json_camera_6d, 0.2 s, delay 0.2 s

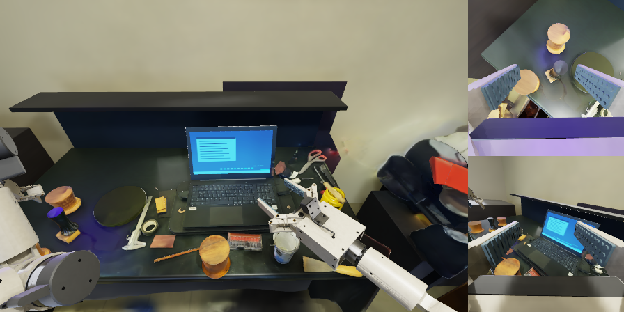R 88 81 466, -59 -41 69, 79 -48 39, 76. L -593 145 563, -35 42 84, 75 -41 52, 76. Base. Camera 676, 0 -79 -62
{"right": {"position": [0.088, 0.081, 0.466], "rotation": [-0.171, -0.775, -0.608, 0.786, -0.480, 0.391], "gripper": 0.076}, "left": {"position": [-0.593, 0.145, 0.563], "rotation": [-0.560, -0.810, 0.173, 0.750, -0.408, 0.521], "gripper": 0.076}, "base": [0.000, 0.000, 0.000]}

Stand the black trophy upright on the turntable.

{"right": {"position": [0.088, 0.081, 0.466], "rotation": [-0.171, -0.775, -0.608, 0.786, -0.479, 0.390], "gripper": 0.076}, "left": {"position": [-0.593, 0.145, 0.563], "rotation": [-0.560, -0.810, 0.172, 0.750, -0.408, 0.521], "gripper": 0.076}, "base": [0.020, 0.000, 0.000]}
